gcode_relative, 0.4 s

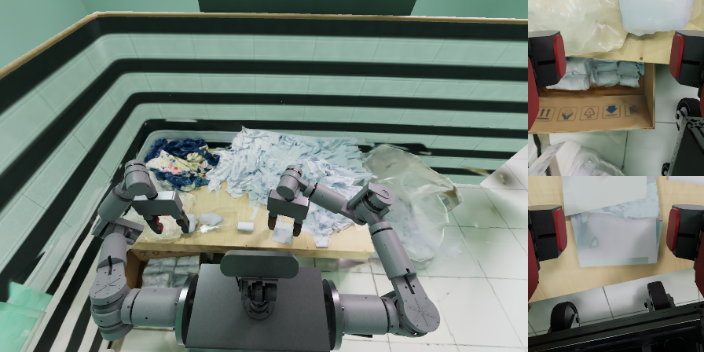R 426 -104 380, -1 0 -100, -26 -97 0, 106. L 380 437 434, -1 1 -100, 2 -100 -1, 106. Camera -113 -12 1471, 63 1 -78, 3 -100 1

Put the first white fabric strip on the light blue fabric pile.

T1 G91 G1 X4.9 Y-5.2 Z2.9 A0.0 B0.0 C0.0 S105.6
